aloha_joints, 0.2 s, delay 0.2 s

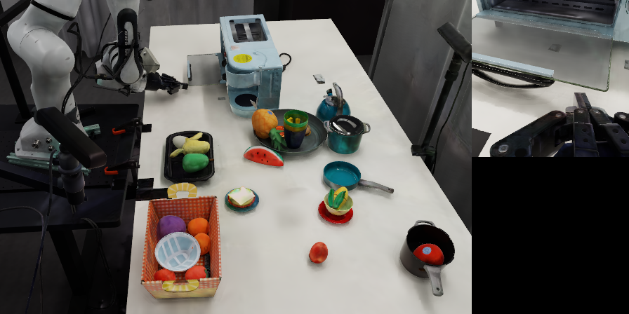R joints 39 35 17 -147 -144 105 -8, 368 355 28, 88 31 -37, 33 -94 0, 0. Camera 458 -1207 962, 5 77 -64, 100 -7 0
[0.678, 0.613, 0.292, -2.572, -2.521, 1.826, -0.139, 0.00]

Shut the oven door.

[0.663, 0.617, 0.272, -2.546, -2.558, 1.854, -0.140, 0.00]
